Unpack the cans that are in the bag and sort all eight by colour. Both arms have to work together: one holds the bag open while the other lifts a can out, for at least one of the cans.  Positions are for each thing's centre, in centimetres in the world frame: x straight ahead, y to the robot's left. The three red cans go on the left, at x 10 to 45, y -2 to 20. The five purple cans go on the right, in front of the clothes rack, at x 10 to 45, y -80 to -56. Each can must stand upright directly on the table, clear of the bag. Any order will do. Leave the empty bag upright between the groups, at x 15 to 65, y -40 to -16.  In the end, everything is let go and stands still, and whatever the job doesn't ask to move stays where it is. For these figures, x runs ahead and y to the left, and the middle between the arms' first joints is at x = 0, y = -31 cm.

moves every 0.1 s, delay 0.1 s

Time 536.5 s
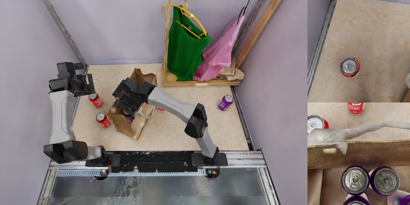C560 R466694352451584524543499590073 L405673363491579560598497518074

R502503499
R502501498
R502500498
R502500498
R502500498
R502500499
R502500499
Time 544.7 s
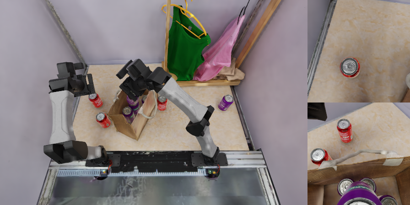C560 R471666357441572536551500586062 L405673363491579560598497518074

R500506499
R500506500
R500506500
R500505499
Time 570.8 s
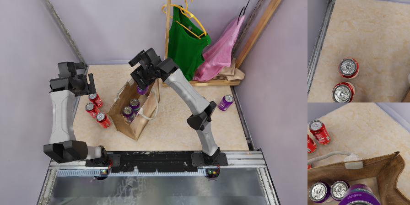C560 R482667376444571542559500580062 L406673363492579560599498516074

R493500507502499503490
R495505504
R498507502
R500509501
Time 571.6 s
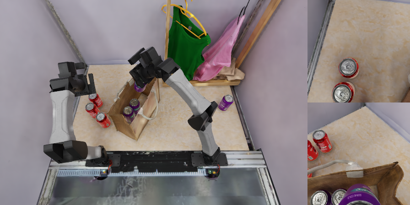C560 R479665377440567543559500581062 L406673363492579560599498516074

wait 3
R502491499499503502490 L510498497497504501500
R505482497499506505490 L520497495495508501500
R513462494500510510490 L539491495492516501500
R520448491500513514490 L553485496490522502500
R536438487501516514490 L567482501490528504500
R551430484503517513490 L574485502490532506500
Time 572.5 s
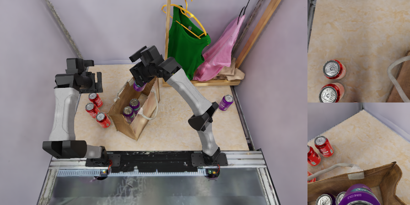C560 R480661376438564545563506577062 L419669365502581559600498498074

R569443480500519507490 L569492501490531508500
R580463478496520500490 L560498501491527509500
R589491480491521493490 L542503499492520509500
R593516482486522487490 L529505498494514508500
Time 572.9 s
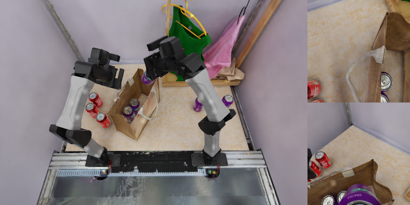C560 R498642371440556557574512567062 L444664369519583552594501465074

R594537484482522483490 L512505496495508506500
R592545485481522483490 L501503496496504505500
R590548486483521484490 L496502497497502505500
R589545485485520486490 L497501498498501504500
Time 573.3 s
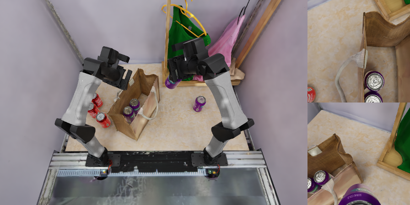C560 R526649368460570559588511547062 L449665369521585548590502457074

R589541486488520488490 L497502498498501504500
R588539487491519489490 L497502498498501504500
R586542488492519490490 L498502498498501503500
R584542491495519491490 L499502499
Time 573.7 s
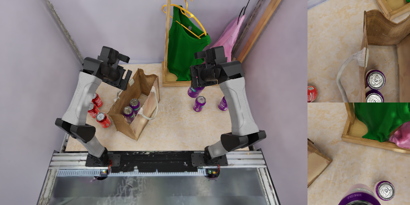C560 R555662363482582555597506522062 L449665369519586547590504457074

R583543495497520493490
R583543498499520494490
R581544498501520494490
R579546498502519495490
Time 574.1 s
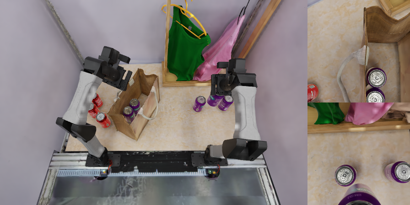C560 R582677359502586552600501495062 L448666369518587546590505456074

R570547497502517496490
R563546497502515497490
R548543499502511498490
R537542500502509499490
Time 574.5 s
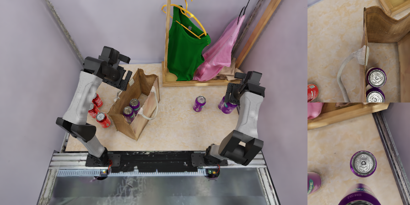C560 R605693356515586548596499471062 L448666369518587546590505456074

R522542501500504500490
R511543500499502501490
R504539500
R501535500497499501490
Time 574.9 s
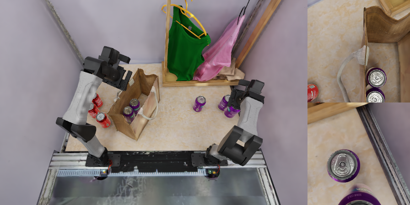C560 R611705354519585549594499465062 L448666369518587546590505456074

R500530498496499502490
R499528496495499502490
R498523495495499502490
R498519495494499503490
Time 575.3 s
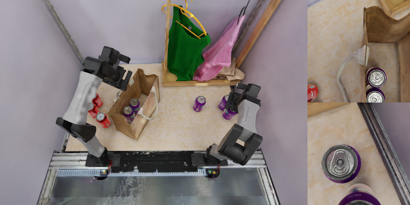C560 R611711354519585549594499465062 L448666369518587546590505456074

R499514496495499502490
R499512496495499502490
R499511496496499502490
R499512496495499502490
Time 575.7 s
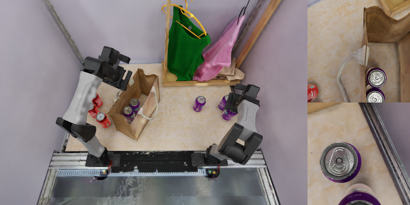C560 R611713354518586548594499465062 L448666369518587546590505456074

R499511496496499502490
R499508496497500501490
R499504496
R499502497
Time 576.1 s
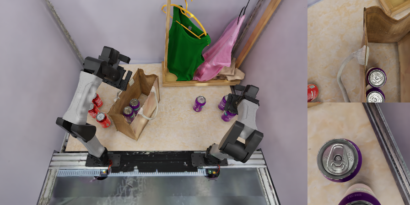C560 R611715354517587546594500466062 L448666369518587546590505456074

hold
hold
hold
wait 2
R501503500 L501510502500500500478
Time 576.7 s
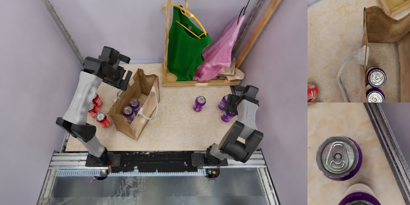C560 R610716353517588545594500466062 L448666369518587546590505456074

R501506500 L502521505500500500478
R501506500500500500514 L503532506500500500487
R501503501500500500512 L503533506501500499506
R501502500500500500511 L504525508505500498485
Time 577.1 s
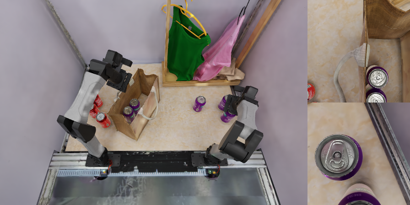C560 R611717353517587545594500466069 L449675369516590541590504456049

R499503498 L505519509507500497492
R495497491496500502500 L504507508508500497460
R492491485494500504500 L503499506507500497468
R490479481493500504500 L502493504506500497476
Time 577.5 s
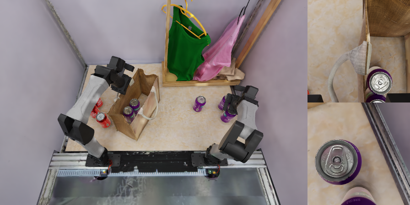C560 R611716354518587547594499466074 L449683371516590541590504456014

R490467480494500504500 L502493501505500498500
R486452481495498503500 L502493500505500497500
R480445479495496504500 L502493500505500497500
R463443482495489506500 L499494502502500493498
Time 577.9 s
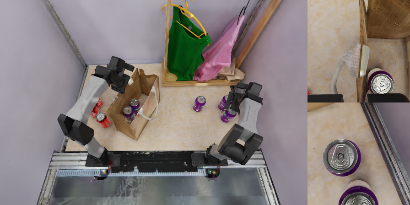C560 R610706352517587545594499466074 L449683372516589543590505456003

R447444486494482508500 L496496503499500489498
R426450493495473510500 L494499504494500481498
R415455498495467511500 L491502506491501476498
R408464499495464512500 L491505506490502473498
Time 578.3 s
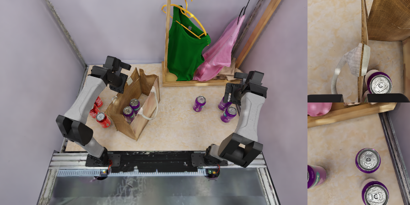C560 R598687354507586550599501484074 L447684372524588541591495458003

R408469500495464511500 L494508506489503472498
R409477502494464511500 L501509505489504474498
R410481504494463510500 L505510504490505477498
R411483505496463510500 L508509501492505484498
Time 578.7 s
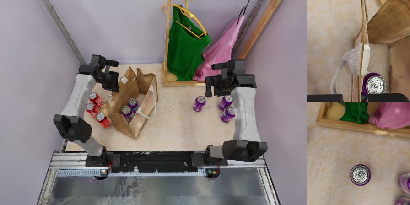C560 R569674360480584551596508525074 L442685374542583536588472462003

R412483505498463509500 L509508500494505489498
R412484505499464508500 L509507499495504492498
R412484506501464508500 L508507499495504493498
R412487506502464507500 L508507499495504493498
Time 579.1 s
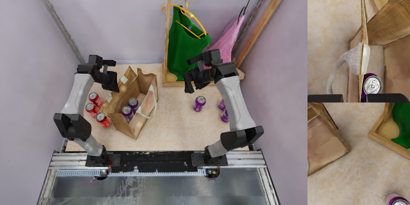C560 R541667366454579541578513561074 L442686375548581534586466462003

R412490505504463507500 L508507499495504493498
R413494506506464507500 L506506499495503495498
R414498506507465506500 L504506499496502497498
R424504505507469505500 L502505499497501499498
